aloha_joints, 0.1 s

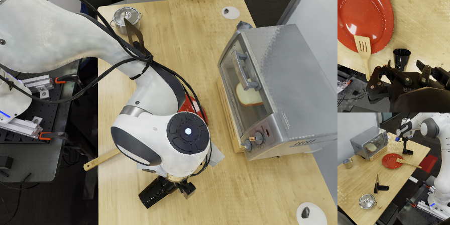R joints -23 35 -4 -96 0 130 117, 594 -309 93, -6 -3 -100, 58 -81 -2, 88. Camera 580 -418 747, 1 44 -90, 100 -2 0
[-0.405, 0.608, -0.068, -1.683, 0.007, 2.260, 2.042, 1.00]

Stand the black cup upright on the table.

[-0.411, 0.641, -0.062, -1.714, 0.015, 2.342, 2.034, 1.00]
